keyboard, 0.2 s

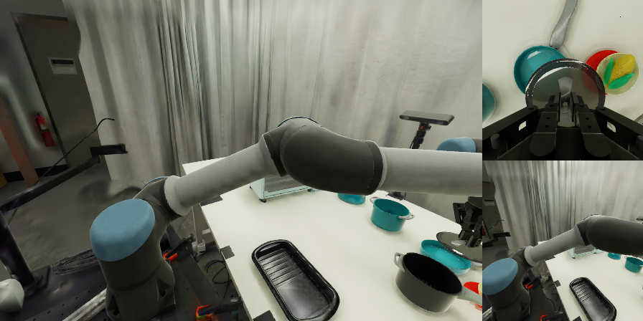R 631 404 412, -1 100 0, -2 0 -100, 12. Camera 534, 0 37 93, 100 1 0

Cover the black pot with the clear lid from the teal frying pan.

> a29 r21 s12 x12
